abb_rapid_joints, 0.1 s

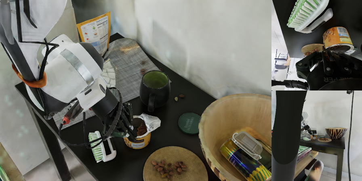R joints -29 13 31 -152 -92 136 154, 413 -80 60, 24 -60 -76, 93 37 0, 6. Camera 117 -448 745, 45 53 -72, 76 -65 0
MoveAbsJ [-28.9,12.7,30.7,-151.8,-92.3,135.8,153.6], vmax, fine, tool0;
g_MoveTo 5.9;

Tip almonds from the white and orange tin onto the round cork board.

MoveAbsJ [-28.9,12.9,31.0,-151.7,-91.9,135.4,153.1], vmax, fine, tool0;
g_MoveTo 34.1;
